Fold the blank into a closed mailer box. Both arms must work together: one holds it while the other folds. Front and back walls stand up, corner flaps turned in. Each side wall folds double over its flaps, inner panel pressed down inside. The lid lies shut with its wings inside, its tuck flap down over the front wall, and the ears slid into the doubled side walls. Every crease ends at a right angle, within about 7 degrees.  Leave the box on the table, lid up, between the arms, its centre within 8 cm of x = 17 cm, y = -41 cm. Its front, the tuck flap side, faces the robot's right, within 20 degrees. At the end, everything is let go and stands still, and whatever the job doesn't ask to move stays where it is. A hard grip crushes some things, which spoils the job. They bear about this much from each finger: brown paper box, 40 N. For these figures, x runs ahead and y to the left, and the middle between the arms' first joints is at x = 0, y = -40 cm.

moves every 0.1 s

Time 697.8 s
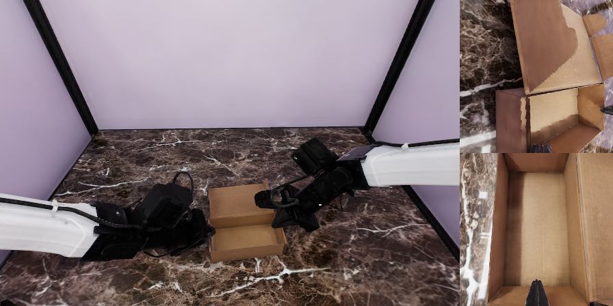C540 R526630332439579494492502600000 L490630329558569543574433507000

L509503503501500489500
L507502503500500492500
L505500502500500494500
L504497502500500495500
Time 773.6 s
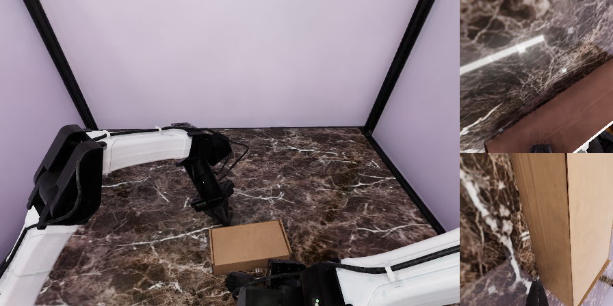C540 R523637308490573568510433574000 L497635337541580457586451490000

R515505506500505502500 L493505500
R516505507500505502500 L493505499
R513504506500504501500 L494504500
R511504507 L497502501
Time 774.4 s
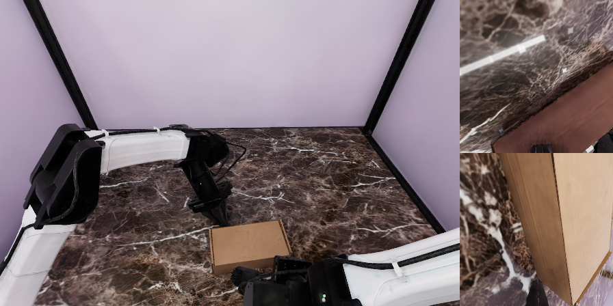C540 R526637309491573568514433573000 L496636337541580457586450490000

R507505503
R507505503
R506504503
R503502502
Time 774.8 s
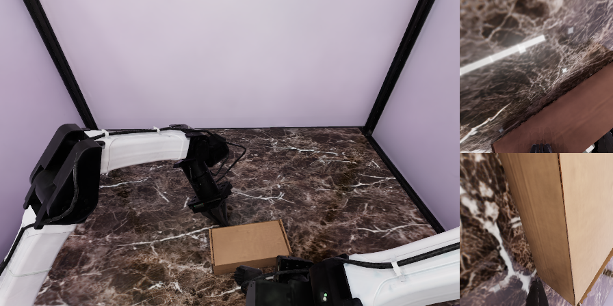C540 R528638310493573568515433573000 L496636337541580457586450490000

hold
hold
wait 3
R501501503 L500500498
R501501507 L501500496
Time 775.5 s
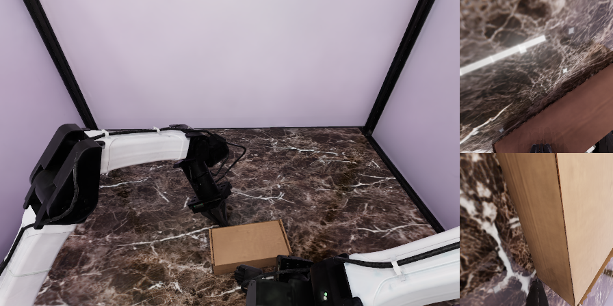C540 R528638311492573568515433573000 L495636337541581457587451490000

R500501508 L502500495
R499501507 L503500496
R499500506500496501500 L502500497501498499500
R500501505500494501500 L501500496501497499500
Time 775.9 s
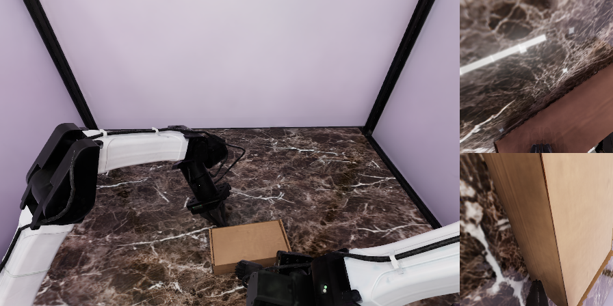C540 R529638313492572569515433572000 L494637336541581457587451490000

R502500508499490501500 L499499493500494499500
R500499510499486502500 L500498493501492499500
R499500513498482503500 L500498490501490499500
R497500515498479503500 L501499490501488499500
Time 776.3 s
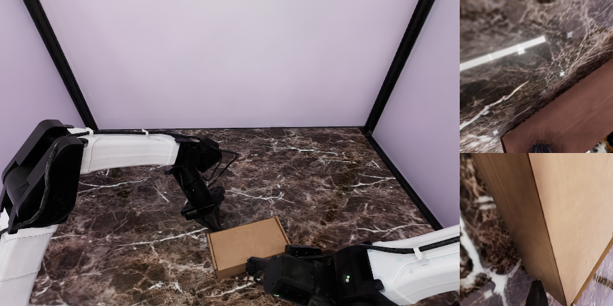C540 R533639317486572567508433574000 L492636332543581460587452496000

R492499515498477504500 L503500489501488499500
R487499515498475505500 L504500490501487499500
R484498515498474505500 L506501490501487499500
R482498514498473505500 L507501490501487499500
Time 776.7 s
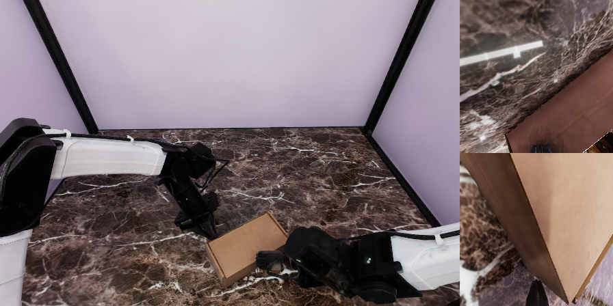C540 R535639323474574562497435576000 L490636327547581465588452505000

R480497514498472505500 L508501490501486498500
R479497513498471505500 L509501490501486498500
R479496512498471506500 L510501490501486498500
R478496511498471506500 L512500491501486498500
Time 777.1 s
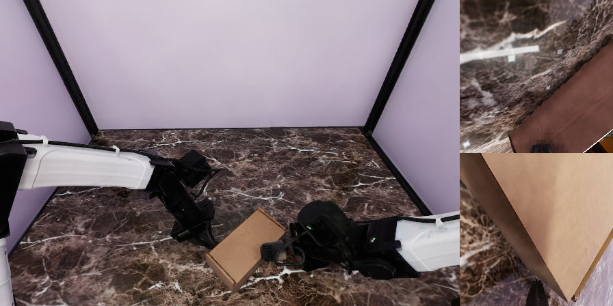C540 R535639330461574554484436575000 L490636322550582471586452515000

R477497510498471506500 L513500492501486498500
R475498509497470505500 L514501492501486498500
R472499510497470505500 L515501492501486499500
R469495511497470506500 L515501492501486499500
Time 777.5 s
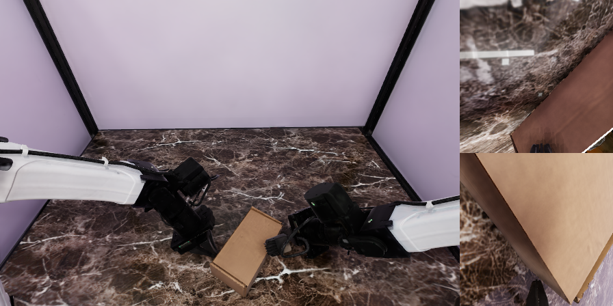C540 R533640335450575543470438573000 L491636317553582477584452524000

R469494510498471506500 L516501493500486499500
R471495507497472505500 L516501495500486498500
R474498503496475504500 L515500497501487498500
R477500500496477504500 L514501498501488498500
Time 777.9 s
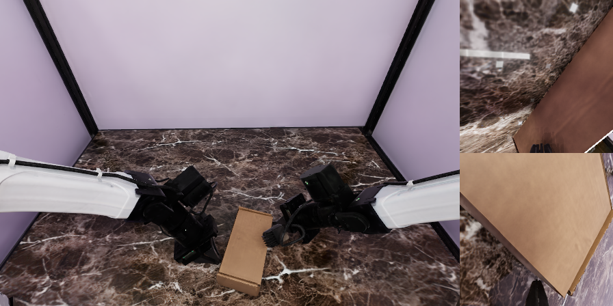C540 R528638340441574532458437566000 L493636313555582483582452533000

R481501497495481503500 L513500500501490498500
R483502496495484503500 L513500501501491498500
R488501495496488503500 L509501503501494498500
R492501494496490503500 L505501503501496499500
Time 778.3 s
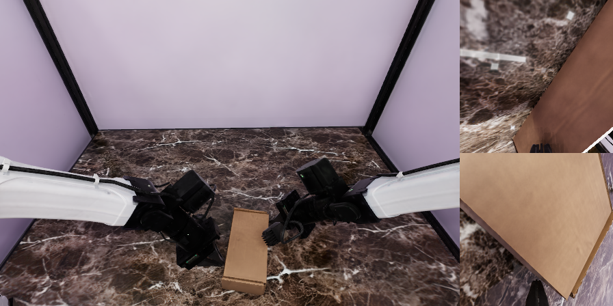C540 R526638341438574525451438562000 L495636313556582487579452538000

R497500494496493503500 L501500503501497499500
R499498495496494503500 L499499502
R500497495496495503500 L497498502
R501495494497495503500 L497498503
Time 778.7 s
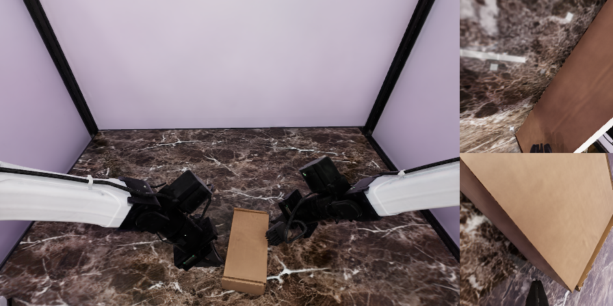C540 R528639341437574524450439562000 L494635312556582488579451538000

R500494493497495503500 L497499503
R498493493497495503500 L498501503
R496495492497495503500 L498503503
R495497492497495503500 L499504503
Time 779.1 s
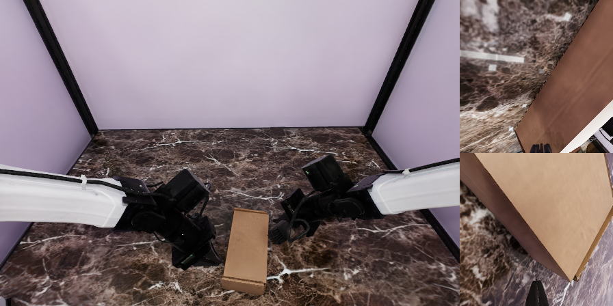C540 R529638341438575523450439561000 L493634312557581489578450538000

R495497492497495503500 L500505503
R495497493497496504500 L500504503
R495497494497496503500 L500504503
R496497496498497503500 L500504503
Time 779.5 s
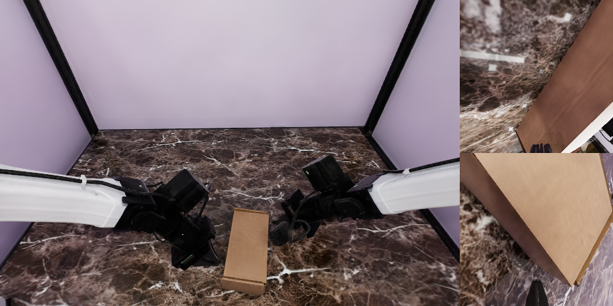C540 R528638340435574520449439561000 L493634312557581489578450538000

R497498498 L500504503
R498498500 L501504502
R499499502 L501504501
R499499502 L501504501
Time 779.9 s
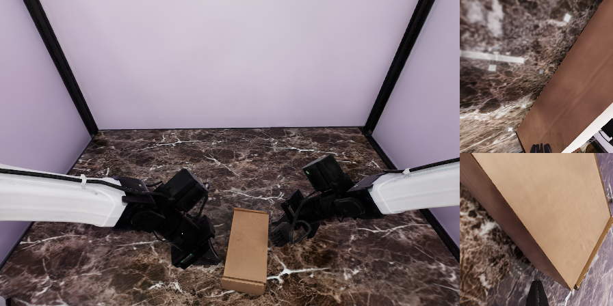C540 R528637339434573518449439561000 L493634313557581489578450538000

R499499503 L501504501
R499499503 L501503501
R500499502
R499499502
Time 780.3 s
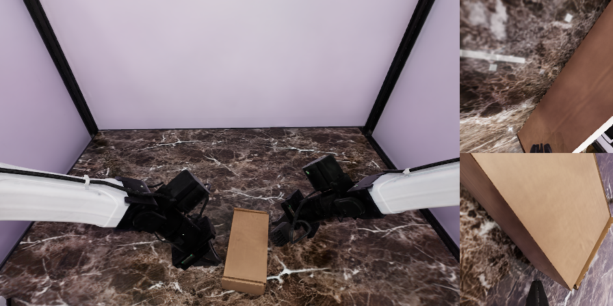C540 R527637339434573518449439561000 L493635313557582489578451539000

R500500502
R500500502
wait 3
R514487489 L490486509
R528473476 L479474518
R538461464500507499514 L476459533500500499510
R542458455499512499512 L480443541501503498510
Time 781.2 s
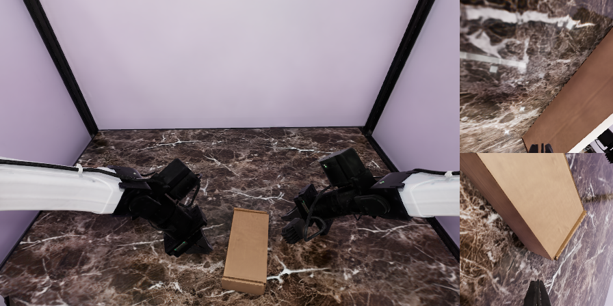C540 R534625336432569525453434558008 L487632322555583492577453544006

R536474451496511497526 L492446534501507496515
R532492450492508495516 L496461522499510497508
R526507454489505493510 L497484507496512500505
R523514452489504492513 L498494507494513502508
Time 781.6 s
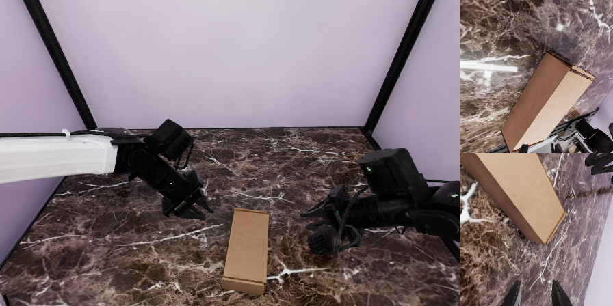C540 R541613324432567530458431559030 L487620334558581493576449539018

R520513450490503493513 L499492514495512502508
R515514460491503494508 L500488510497510500505
R513515472492504494500 L502486514497511499513
R510519483492505494500 L503489514496512499512
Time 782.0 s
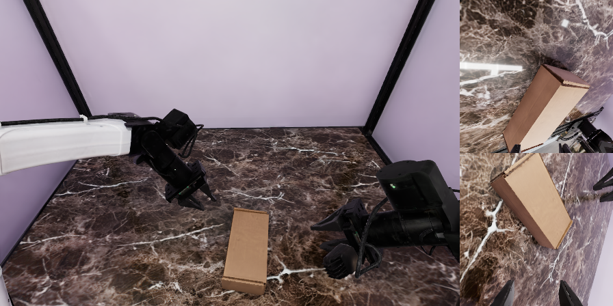C540 R543611313433568528457433561040 L487618342556582489580451535032

R508521485493504494500 L506489519497512498508
R507518486494503495500 L504492517497511499500
R507515489496503496500 L501493504496509499500
R506515493496503496500 L503491501496509499508
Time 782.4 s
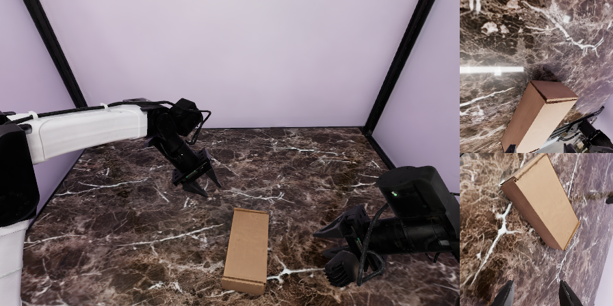C540 R544612311434570527457435562040 L489618351555583486582451530037

R505516494496503496500 L503492499496508498508
R505516495496502496500 L504492501496507498506
R505516495496502496500 L502494500496506498500
R505516495496502496500 L502494499496505498500
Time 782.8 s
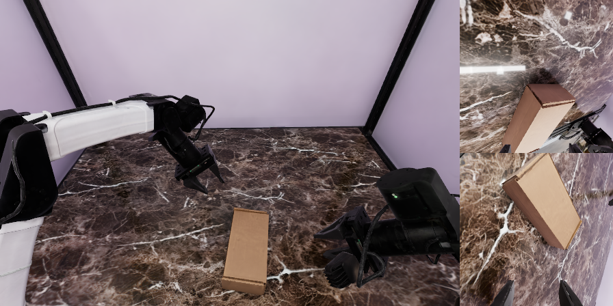C540 R544613310435571528457436563040 L490618354554583483583452528044

R504513496496502497500 L503493499497505498500
R502508497498501498500 L504492499497505497500
R501504500 L504492499497505497500
L502493496497504497500
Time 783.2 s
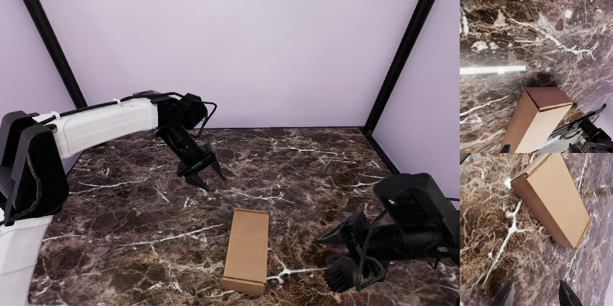C540 R545616309437573527456438565040 L491618356554583482583452527044

L501493494497504498500
L501493492497504498500
L501493492497504498500
L502493492497503497500
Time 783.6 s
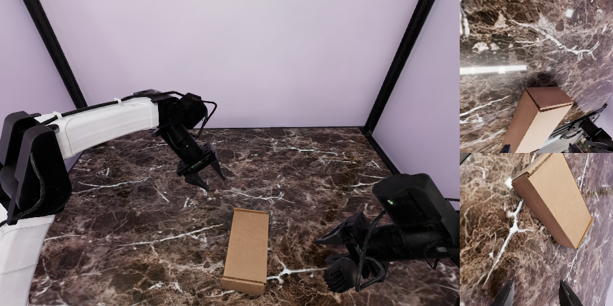C540 R545616309437573526456439566040 L490617356553583481584452526044

L502494492497503497500
L502494494498503497500
L501495496498502498500
L501496498
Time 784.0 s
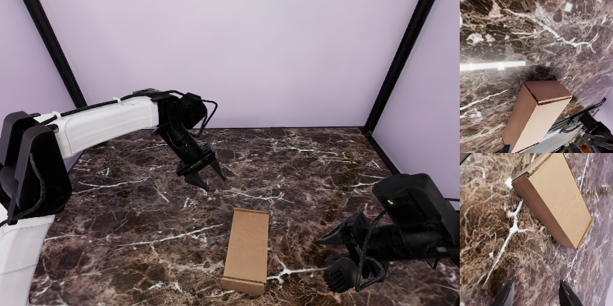C540 R545616309437573526456439566040 L491616354554581479583451525044

L501498499
hold
L499502500
hold
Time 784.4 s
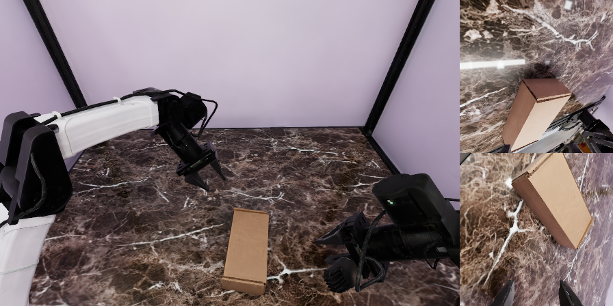C540 R545616309437573526456439566040 L491616354555581477583451525044

hold
hold
hold
hold
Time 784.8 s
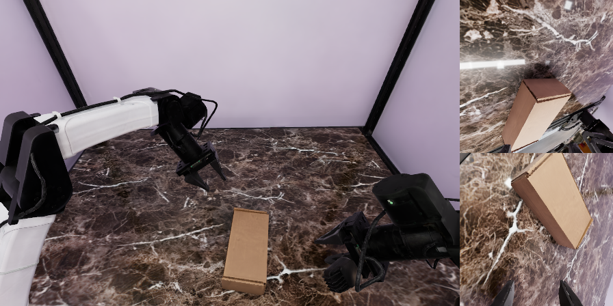C540 R545616309437573527456438565040 L491616354555581478583451525044

hold
hold
hold
hold
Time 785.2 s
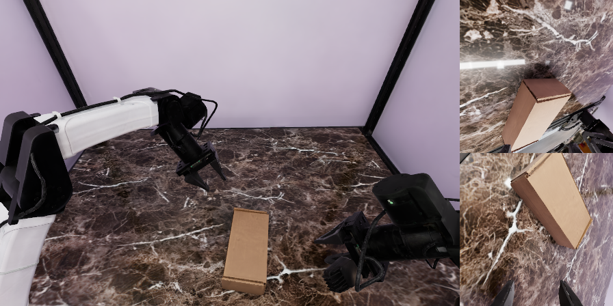C540 R545616309437573527456438565040 L491616354555581478583451525044

hold
hold
hold
hold
